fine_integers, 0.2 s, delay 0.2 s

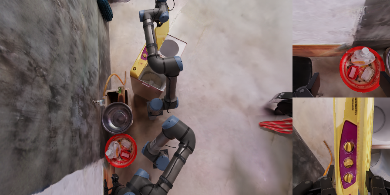R -61 -973 1150, 12 -7 -99, -83 53 -14, 45. L 375 308 1202, 48 -1 -88, 0 -100 1, 88. Camera 116 -1 2259, -2 -25 -97, -100 10 0
-6073,-97321,115021,-14739,26933,-1851,4504,37549,30793,120217,30331,4,7773,8759

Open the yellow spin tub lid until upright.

-5651,-97691,115973,-14739,26980,-1718,4503,37548,30792,120217,30330,4,7773,8760
